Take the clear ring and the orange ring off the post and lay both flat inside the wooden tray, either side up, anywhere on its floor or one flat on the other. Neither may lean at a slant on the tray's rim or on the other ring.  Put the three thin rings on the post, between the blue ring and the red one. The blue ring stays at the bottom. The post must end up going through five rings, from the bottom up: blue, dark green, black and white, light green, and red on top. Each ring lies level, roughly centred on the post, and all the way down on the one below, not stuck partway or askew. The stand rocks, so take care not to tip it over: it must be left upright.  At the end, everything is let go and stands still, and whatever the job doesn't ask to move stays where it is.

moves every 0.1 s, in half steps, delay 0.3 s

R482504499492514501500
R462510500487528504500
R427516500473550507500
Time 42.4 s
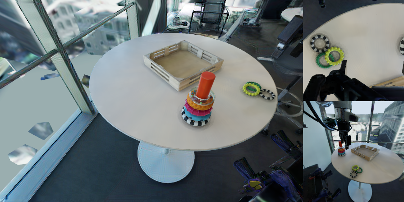C545 R594560350483598493408481464088e642450249

R399520503463568506500
R379524506452578504500
R372526509446582503500
R370528513443582499500
R373528515441582498500
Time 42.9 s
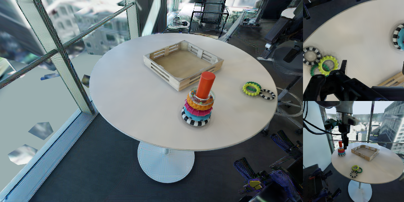C545 R586563348477596487404476490088e639450254

R374526513438580494500
R374524513436578492500
R390520512444564491500
R407514511452554492500
R437506510469534495500
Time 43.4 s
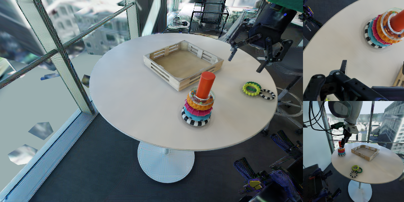C545 R564568348466589470413482547088e628452269

R461498509479520497500
R478490504488510500500
R486486500492506501500
R488486500494504501500
R490486500494504501500
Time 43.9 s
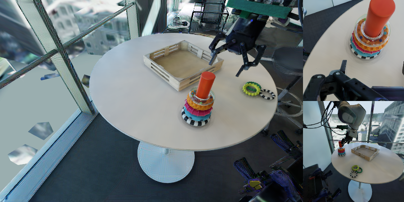C545 R552572350461583461428498569088e620456280

R492490499494504501500
R494494501
hold
hold
R502504502
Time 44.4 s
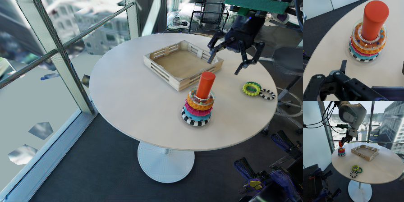C545 R550570350460582460429500571088e620456281

hold
hold
hold
hold
hold
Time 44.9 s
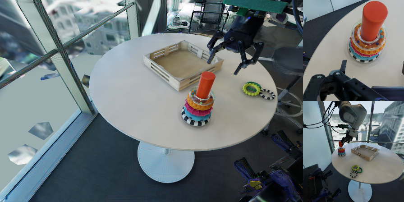C545 R550571350459582459430501571088e620457281

hold
R488516488
R478534477
R466556465
R459572460
R466566467
R470560468506498499500
R475552474508498501500
